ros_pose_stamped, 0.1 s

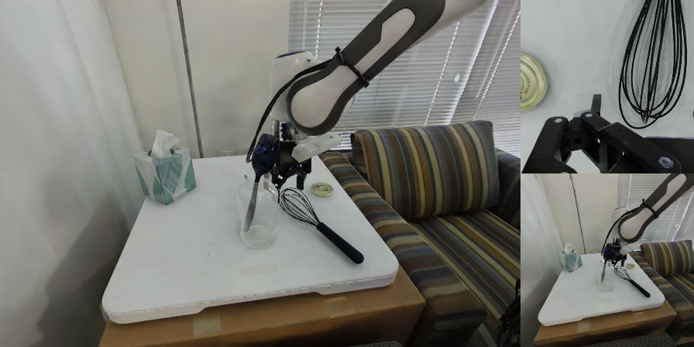R 686 57 45, -5 0 -100, 3 100 -1, 87. Camera 315 476 434, 66 -57 -50, -66 -75 -2
pose: {position: {x: 0.6858, y: 0.0569, z: 0.0446}, orientation: {x: -0.014, y: -1.000, z: 0.002, w: 0.024}}
gripper: {position: 0.0872}

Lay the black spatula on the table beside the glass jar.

pose: {position: {x: 0.6859, y: 0.0567, z: 0.0583}, orientation: {x: -0.014, y: -1.000, z: 0.003, w: 0.024}}
gripper: {position: 0.0878}
